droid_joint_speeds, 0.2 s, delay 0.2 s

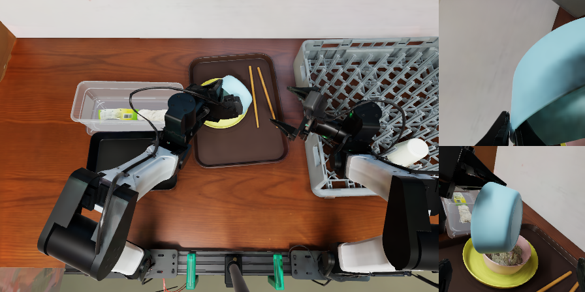R joints -1 97 37 51 -62 -20, 385 -123 192, 51 86 -9, 85 -48 22, 90. L joints -23 99 45 43 7 63, 445 40 195, 86 -49 -17, -36 -33 -87, 4. Camera 64 36 792, 33 1 -94, 1 -100 0

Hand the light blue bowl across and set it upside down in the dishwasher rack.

[0.07, 0.03, 0.02, -0.01, 0.00, -0.02, 0.00, 0.00, -0.01, -0.01, 0.02, -0.01, -0.01, 1.00]
